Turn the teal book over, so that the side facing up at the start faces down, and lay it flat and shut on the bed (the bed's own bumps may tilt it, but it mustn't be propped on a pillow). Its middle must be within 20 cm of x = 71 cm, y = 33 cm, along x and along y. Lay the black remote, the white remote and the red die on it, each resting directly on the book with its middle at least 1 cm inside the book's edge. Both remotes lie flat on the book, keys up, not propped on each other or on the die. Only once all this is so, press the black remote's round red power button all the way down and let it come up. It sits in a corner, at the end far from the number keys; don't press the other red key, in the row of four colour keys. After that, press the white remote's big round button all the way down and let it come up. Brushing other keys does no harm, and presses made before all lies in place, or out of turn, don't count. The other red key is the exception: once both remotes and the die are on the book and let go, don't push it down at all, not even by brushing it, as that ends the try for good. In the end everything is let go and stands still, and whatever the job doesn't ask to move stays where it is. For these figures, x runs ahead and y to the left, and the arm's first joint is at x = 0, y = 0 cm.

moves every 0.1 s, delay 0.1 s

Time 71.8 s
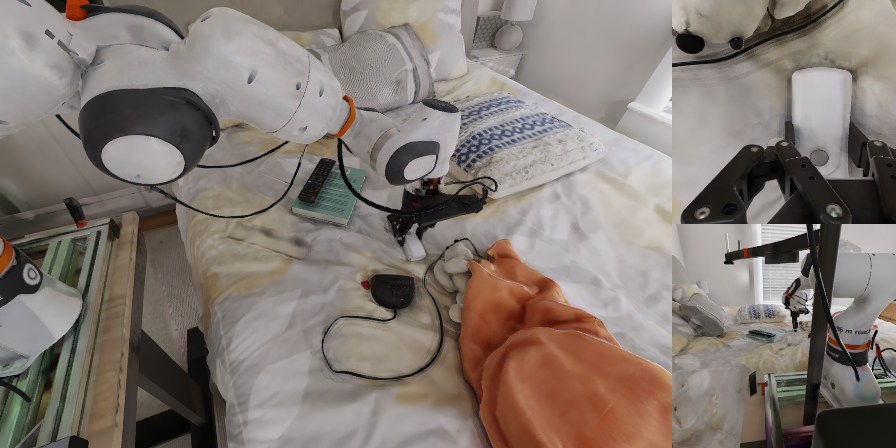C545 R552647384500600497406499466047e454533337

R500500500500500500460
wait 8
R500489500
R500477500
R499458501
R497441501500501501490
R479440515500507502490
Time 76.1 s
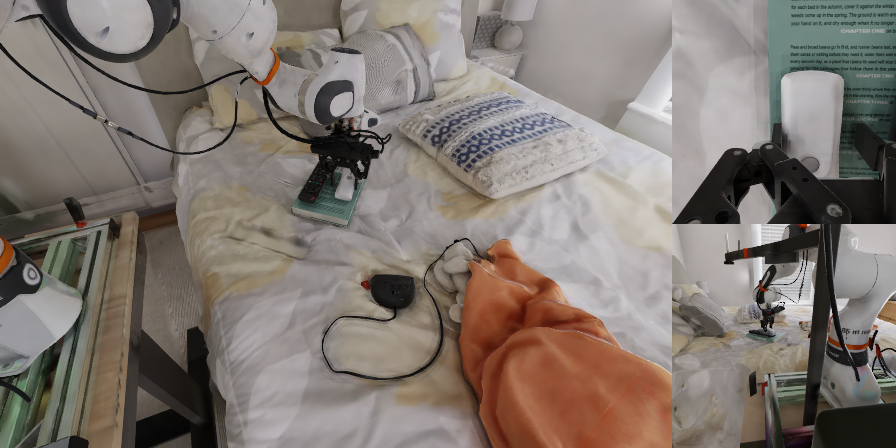C545 R511638427501600497404502527066e439510356

R504458490500507499472
R504448480501514499472
R504455455501532497475
R503466432501547496485
R503478417502557495494
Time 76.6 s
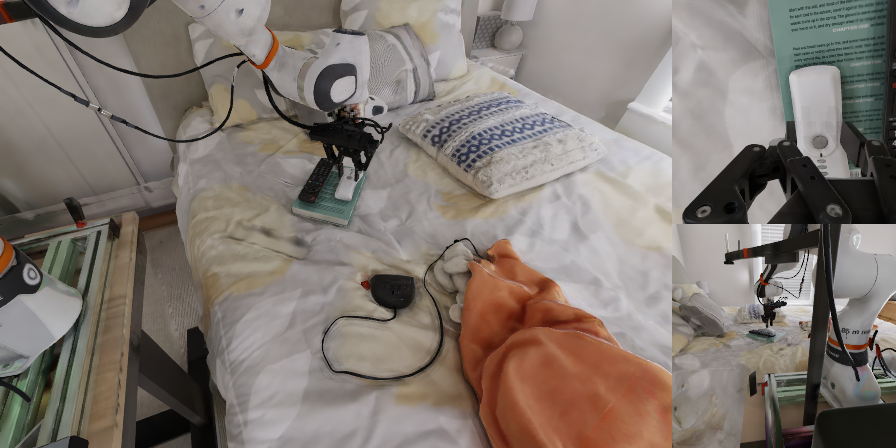C545 R515627424503600499411503545041e437503353

R500486411502562495500
R498488411503565494500
R497488413504566494500
R496488415504564494500
R496489417504563494500
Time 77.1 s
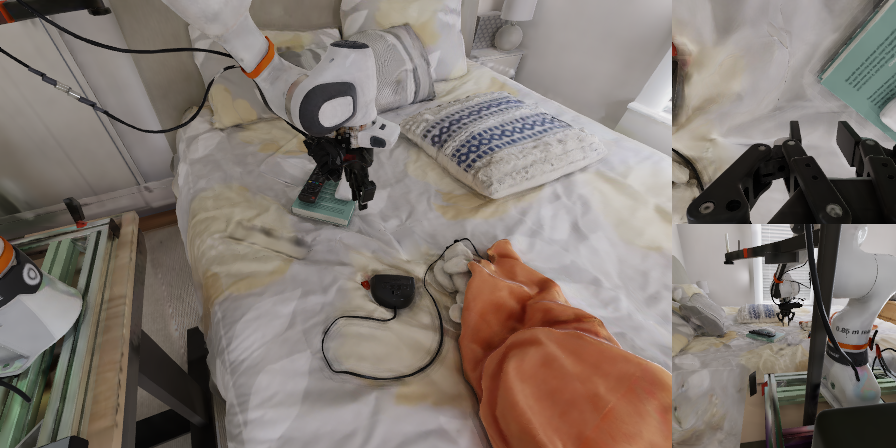C545 R521626392510599498472505596038e433491346

R496494419503553495500
R497499422502544496500
R497506432502528497500
R497511441501516499500
R497510458501507500500
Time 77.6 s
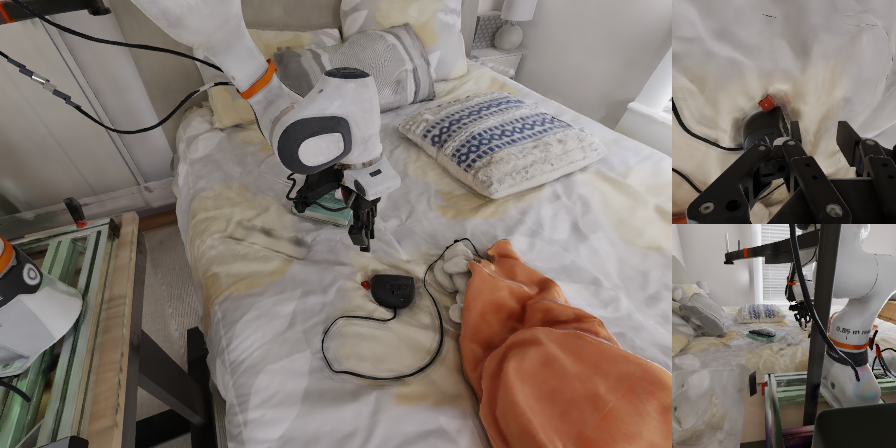C545 R523627361515599493531502595038e430486342

R498508470
R499503485
R499501496
R499500502501497501500
R499500503501497501500
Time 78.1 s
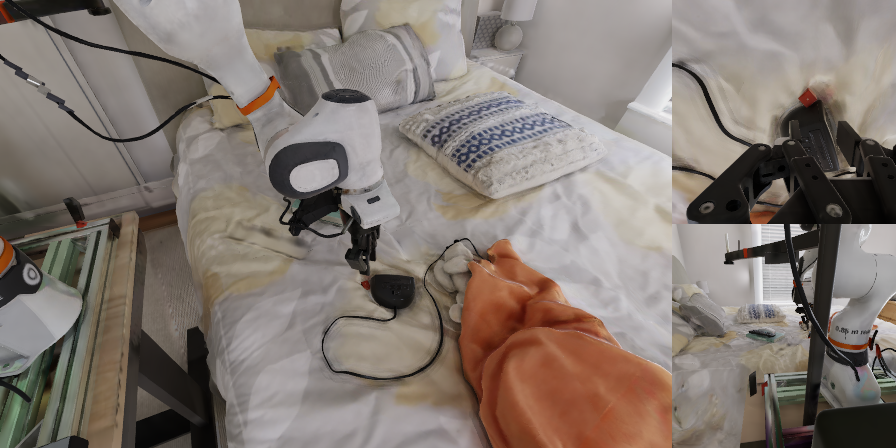C545 R523630351515599493538501593038e432486339

R499500503501497501500
R499500503501497501500
R499500503501497501500
R499499502
hold
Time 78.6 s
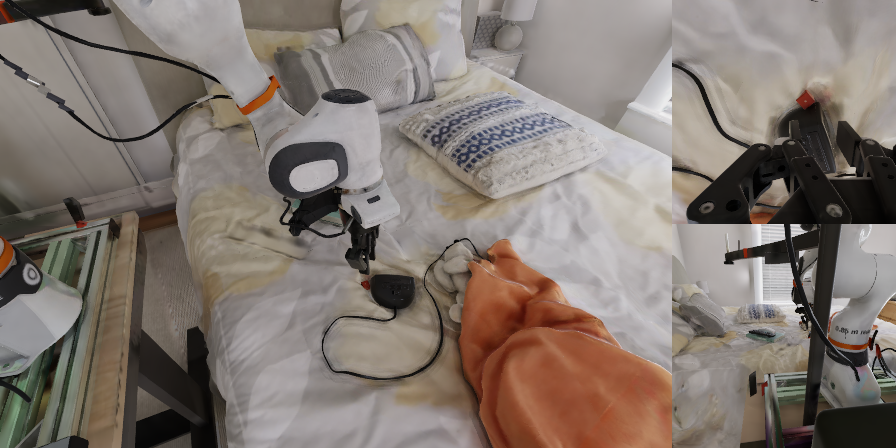C545 R523630351514599493536501593038e432486338

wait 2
R500498500
R500498501
R500498501
R501498500
R501498500
hold
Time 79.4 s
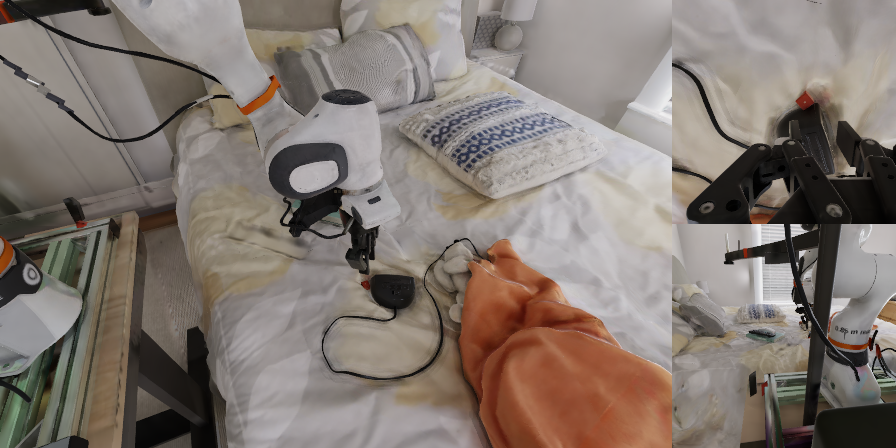C545 R523630352514599494535501594038e432486338

hold
hold
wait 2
R498507499498486500500
R497514498497472500500
R495522496496459499500
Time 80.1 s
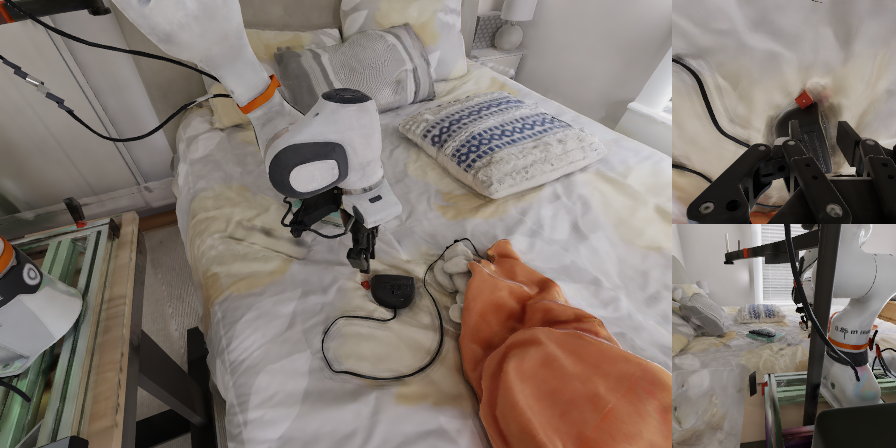C545 R523630352514599494529501596038e433486337

R495528494495451498500
R496534494496457498500
R498536496497466498500
R501535499498479498500
R504534502499488498500
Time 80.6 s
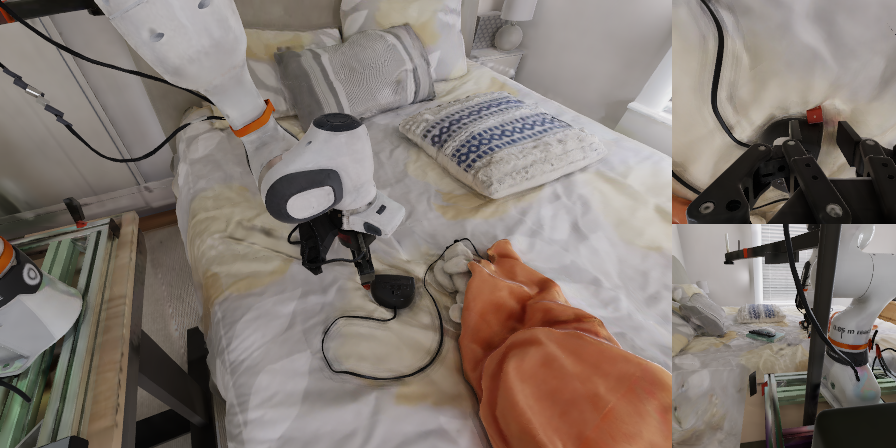C545 R521639349516599498478506597038e437490332

R506530504500493498500
R508527505500496498500
R508520504500497498500
R508515503500497498500
R507511502500497498500
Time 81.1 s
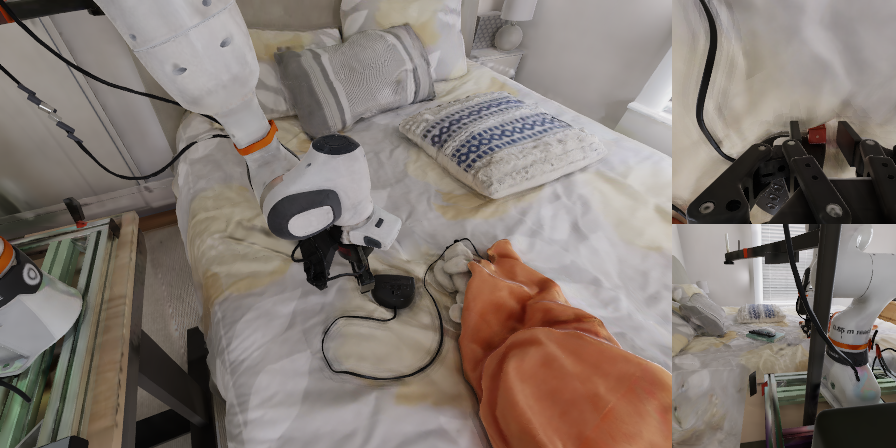C545 R521645350517599498474506596038e441494332

R506509502
R505509502
R505509502
R504509502500499499462
R503507501500500499462
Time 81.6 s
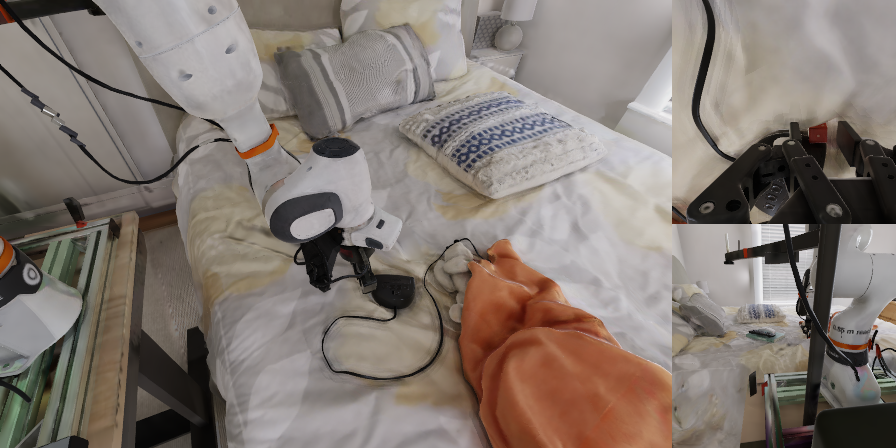C545 R522646350518598499472506596037e441495332

R502504501500500500465
R502501501500501500474
R501498500500501500483
R500498500500501500484
R499498500500501500484
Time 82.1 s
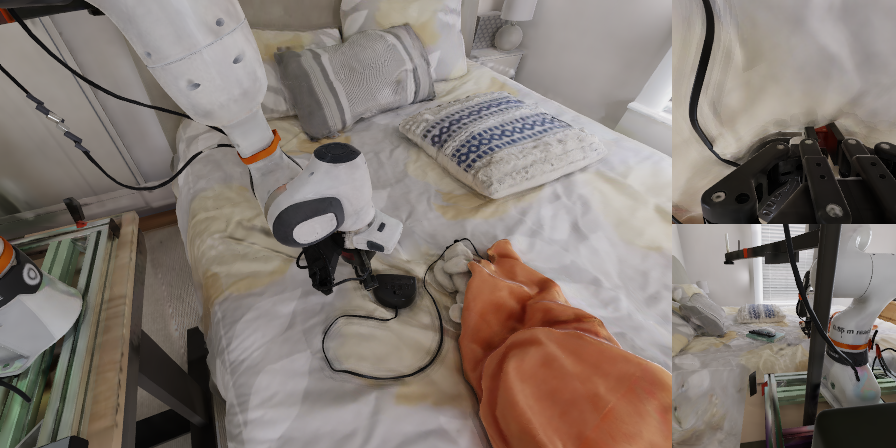C545 R523648350518598499472506596016e443497332

R499498500500501500484
hold
hold
hold
hold
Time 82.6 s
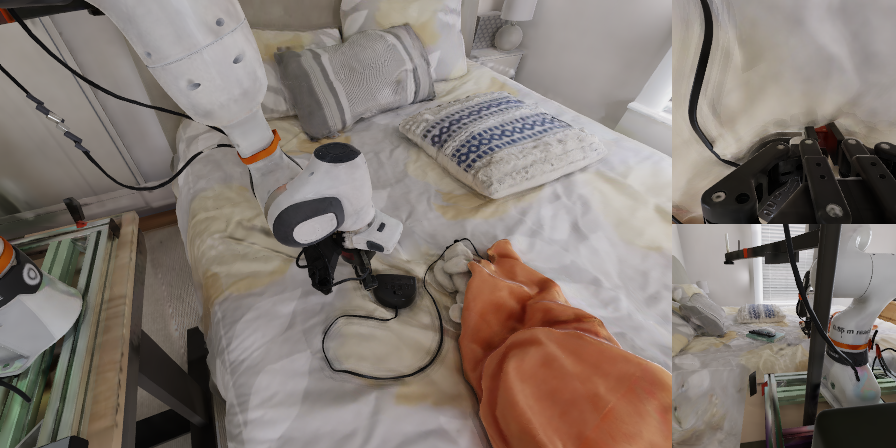C545 R523648350518598499472506596016e443497332

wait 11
R498500499
R498500499
R498500499
R498500499
R498500499
R498500499
hold
hold
R496490501
R493479503
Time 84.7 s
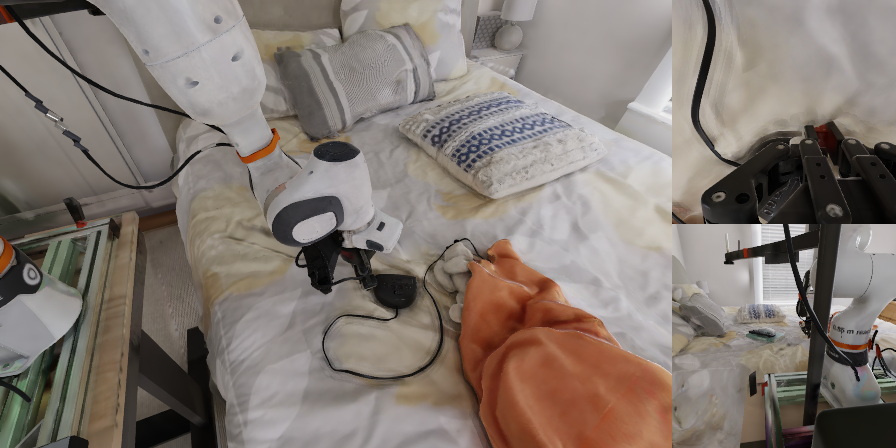C545 R522647350518598499472506596016e441495332

R487462505
R482448507
R478446522499493503490
R475449535498485505490
R475465558496472509490
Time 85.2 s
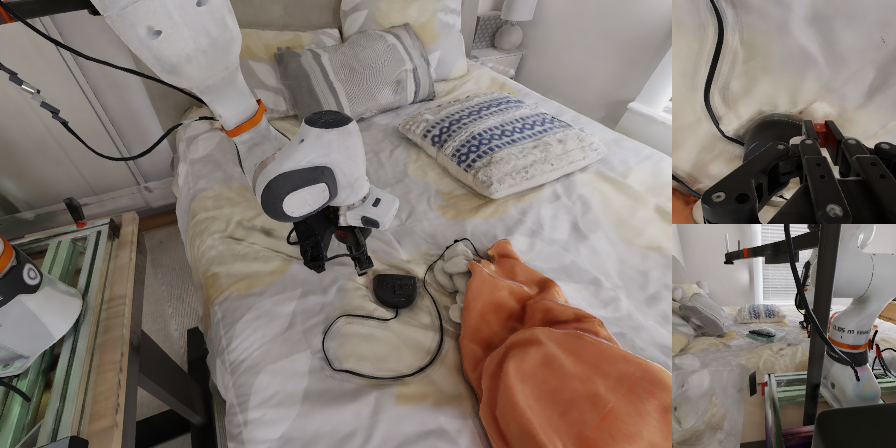C545 R518632356517599499468507594016e435487332

R478481573495461511490
R483493583495455513490
R490500588495452514490
R496504588495452513490
R501508588496453513490
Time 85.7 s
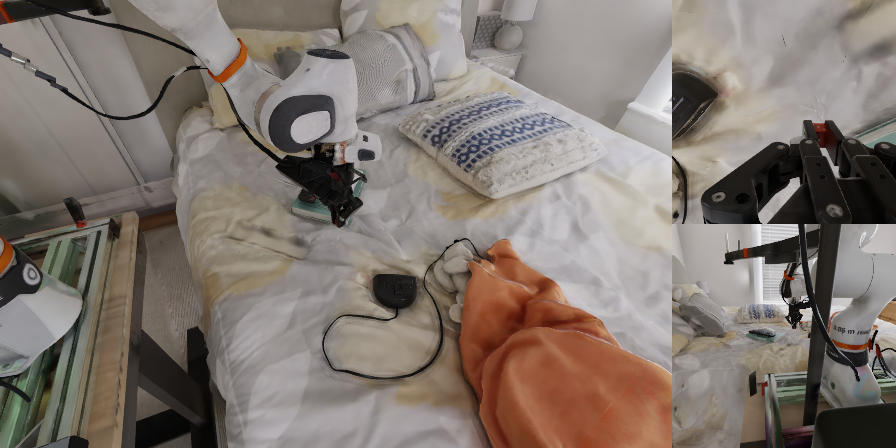C545 R506624381503600496428505569016e430483335

R505515577497460512490
R507520567498466511490
R511530546500477508490
R514538530501486505490
R514538517502492503490
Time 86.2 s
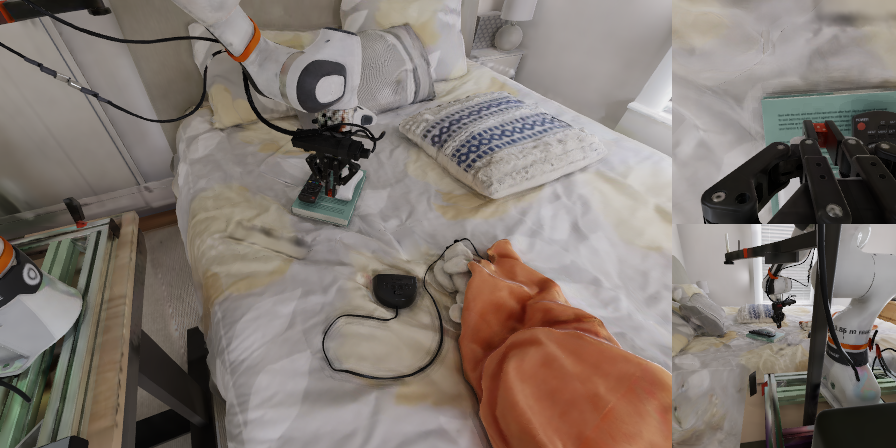C545 R502625404493599489405497532016e434492344

R512535510502496502490
R511527508502497501490
R511521508502498500490
R511515509503498500490
R512513509503498500490
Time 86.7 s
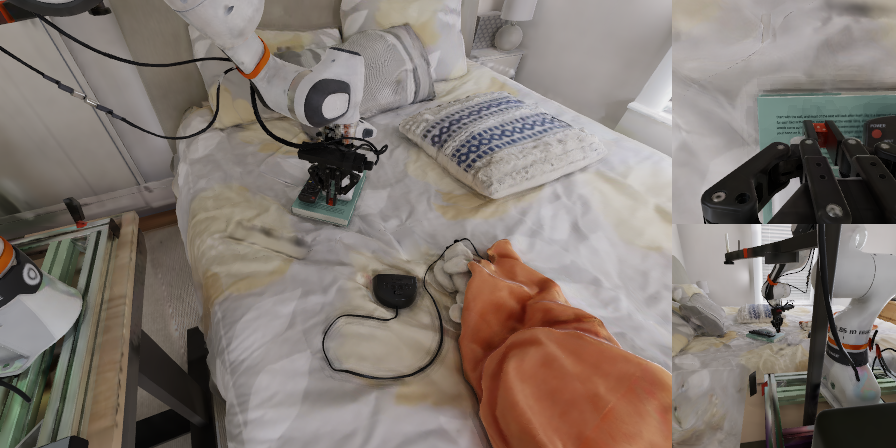C545 R502633405491599488404495528016e438498346

R512511509503498500490
R511511509503498500490
R511511508503498500490
R510512508503498500490
R509511508
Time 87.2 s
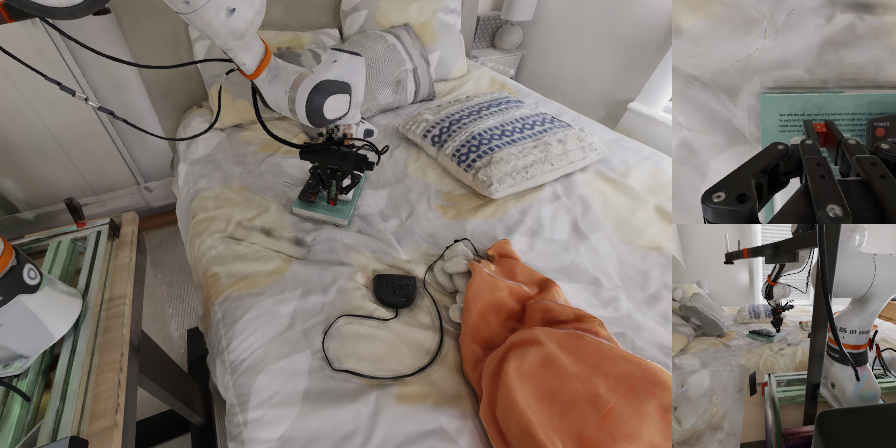C545 R503634406492599488404495527016e439499346

R507509506
R504505504
R502501502
R500498501
R499497500
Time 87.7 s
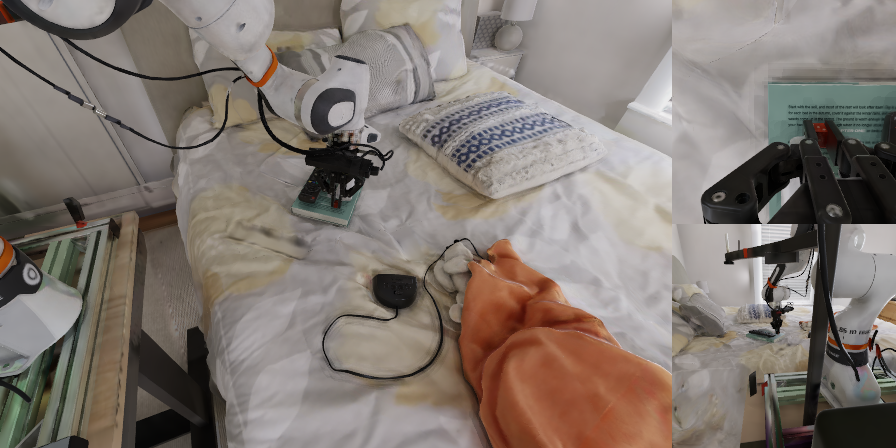C545 R506637407492599490404495526016e440502347

R497497500
R497498499
R497498499
R497498499
R498498499
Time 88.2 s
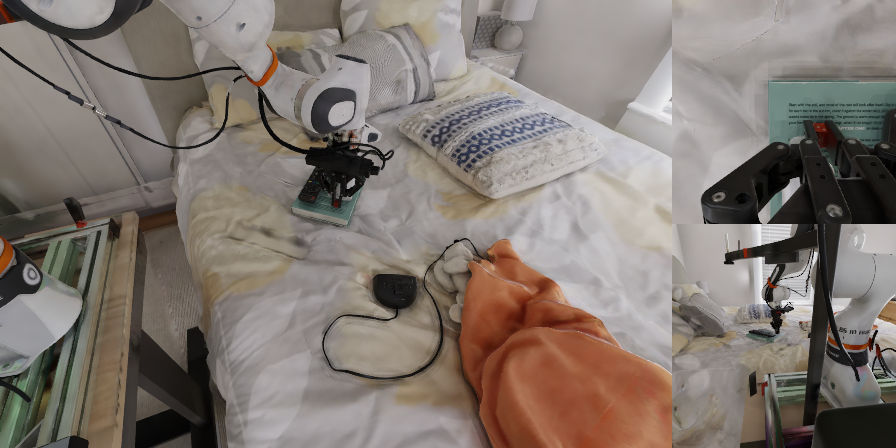C545 R506637408492599491404494526016e440502347

R498498499
R498498498
R498498498
R498498498
R498498498
R498498498
R498498498
R498499499
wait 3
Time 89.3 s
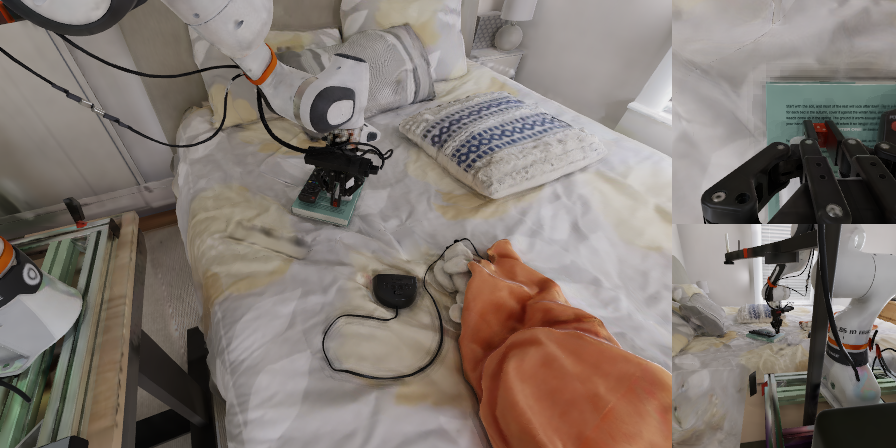C545 R505636407492599490404494526016e440502347

hold
hold
R501500500500501500514
R501500500500501500512
R501500500500501499512
hold
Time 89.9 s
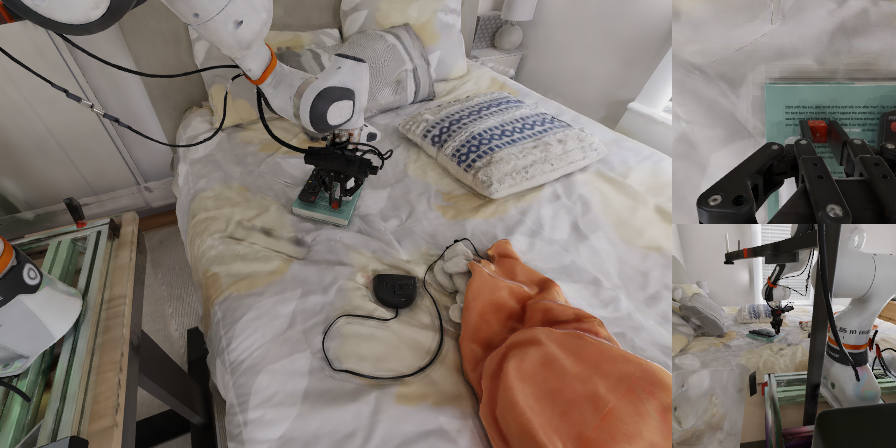C545 R505636407491599490404494526025e440501347

R500489500
R500479500
R497467500
R494459500501500501500
R479468503506500501500
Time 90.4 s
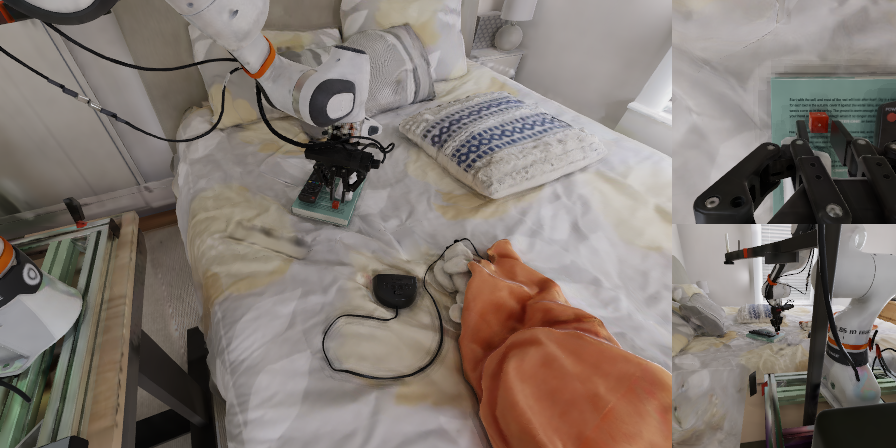C545 R506631408493599492404496527028e438499346

R465479506512500502500
R455492507517500501500
R451499507519500501500
R455503505517500501500
R460503504515500500500
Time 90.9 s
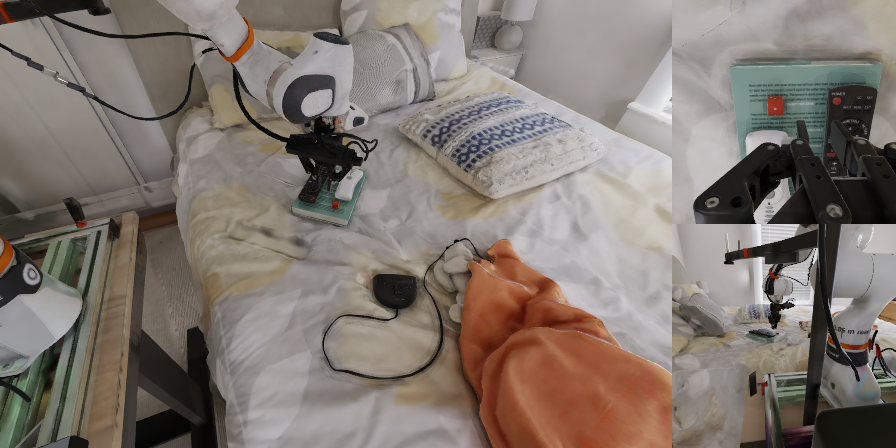C545 R496626412493599509404491528028e434490340

R473505503510500500500
R483507502506499500500
R492507503504499500500
R497506505
R500504506
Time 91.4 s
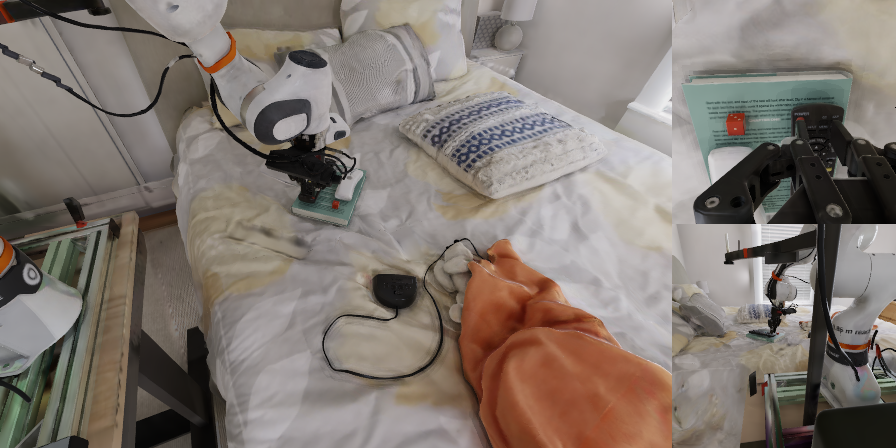C545 R487629411493598518405488528028e434487336

R501503507
R501502507
R502502507
R502502507
R502502507
R501502507
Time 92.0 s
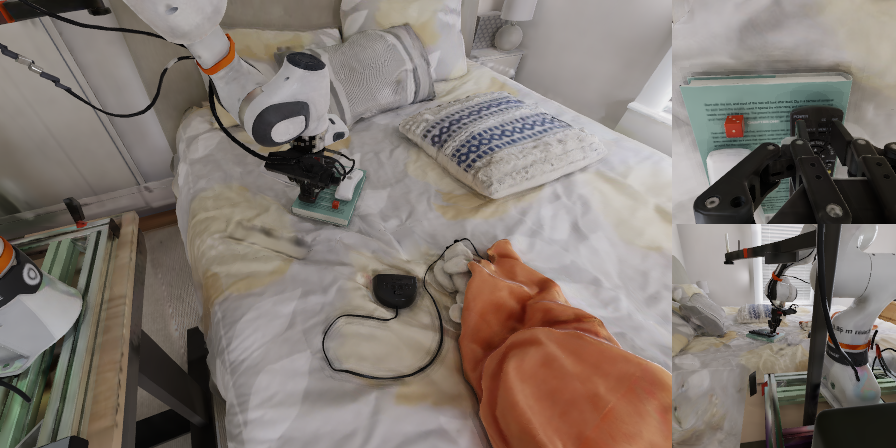C545 R487630411493598519405488527028e434487335

R501502507
R502501505
R503501504
R503500503
R502500502
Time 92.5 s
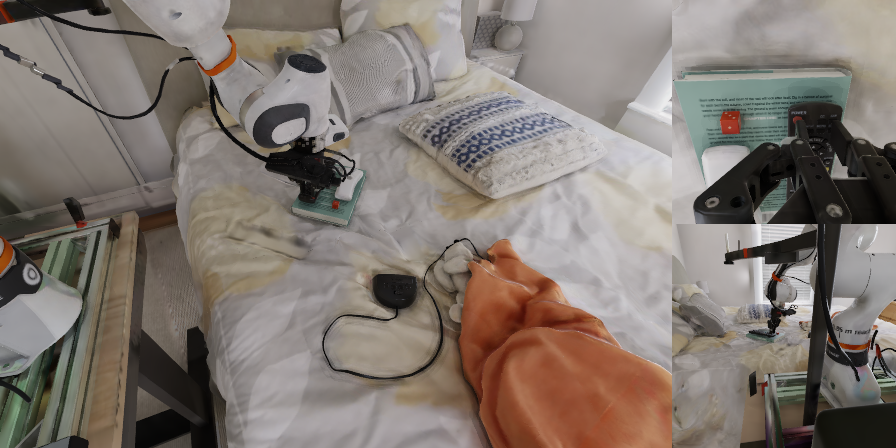C545 R487630412493598520404487527028e435488335

hold
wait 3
R499502499
R499505500
R499508500
R500512500
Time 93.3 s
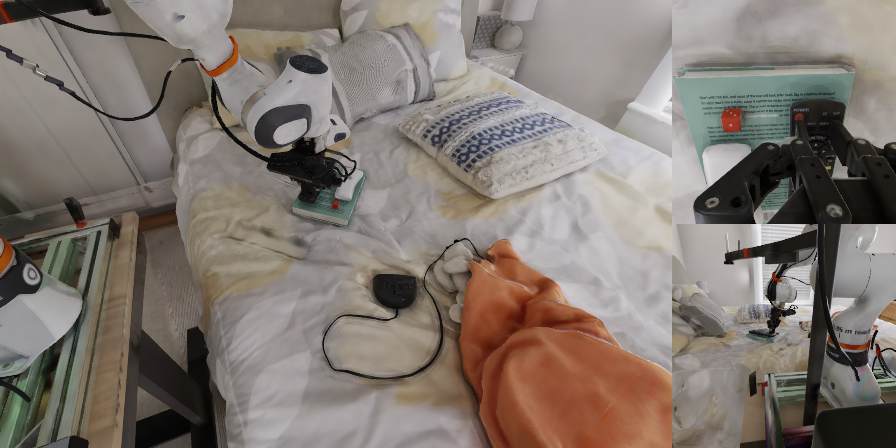C545 R487631413493598521404487527028e436489335

R500518500
R499525499
R499524499
R499524499
R499524499
R499524499
R499524499
R499524499
R499524499
R499524499
R499512499
R499500499
R502485498499499500473
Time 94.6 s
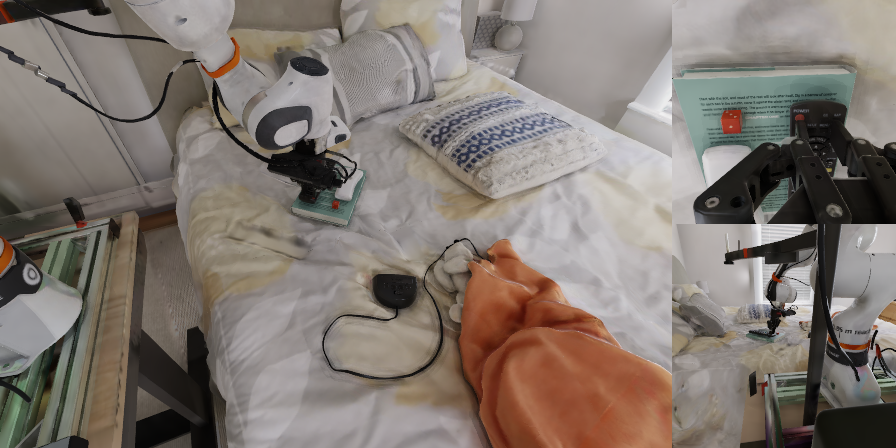C545 R487631413492598521405487527028e436489335

R504471498499499500473
R517468506500500498476
R529469513500500496485
R540479523501500494494
R545490531501500493500
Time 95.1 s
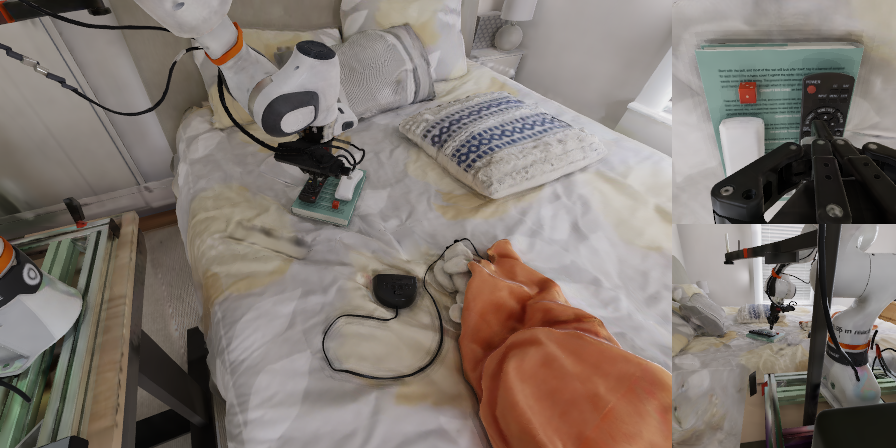C545 R494624417495597523404489527000e435489335

R548500537501500493500
R551508540501500493500
R546514535501500493500
R541517529500500494500
R528521518499500496500
